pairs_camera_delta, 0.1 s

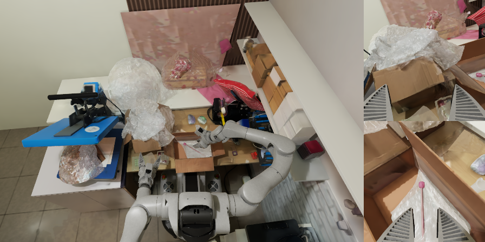R 104 164 1376, -36 28 89, 58 -68 44, 44. L -208 230 1258, -1 -57 82, 96 21 16, 118. Camera 1359, -3 -56 -83

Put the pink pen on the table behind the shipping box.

R: position x=+0 y=+13 z=+12 rotation rx=+0.1 ry=-0.5 rz=-0.8 grip=-1
